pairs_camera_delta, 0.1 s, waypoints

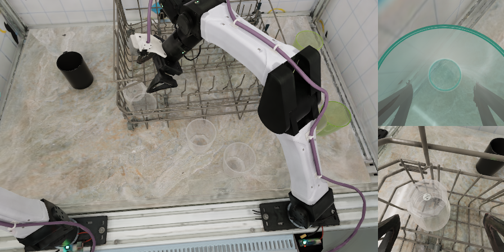R -114 -136 644, -72 49 49, -33 -87 37, 96. L -568 -94 656, -33 5 94, 72 -63 29, 71. Camera 686, 0 -44 -90

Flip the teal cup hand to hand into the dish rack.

R: position x=+27 y=-15 z=-46 rotation rx=-3.5 ry=-1.8 rz=+3.2 grip=+1 | L: position x=+63 y=-8 z=-48 rotation rx=+2.6 ry=+11.3 rz=-5.6 grip=-17
